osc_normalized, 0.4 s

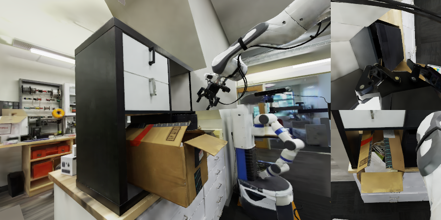R 648 -309 416, 63 -13 -77, -74 22 -64, 88. Camera 367 522 356, 57 -82 6, -82 -57 -5

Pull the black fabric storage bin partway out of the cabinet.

[0.114, -0.001, -0.087, -0.037, 0.012, 0.080, -1.00]
